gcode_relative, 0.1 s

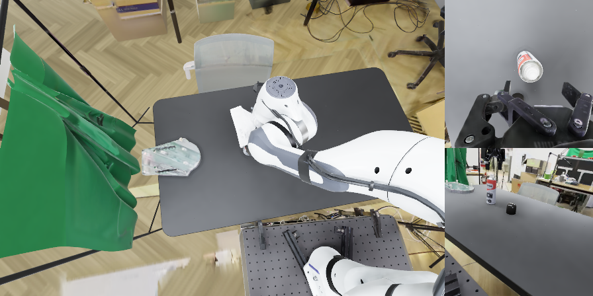R 518 228 189, 2 0 -100, 99 11 2, 88. Camera 249 389 928, 30 -3 -95, -9 -100 0

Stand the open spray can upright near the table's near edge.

G91 G1 X-0.1 Y0.5 Z0.3 A-0.1 B0.1 C-0.2 S87.6
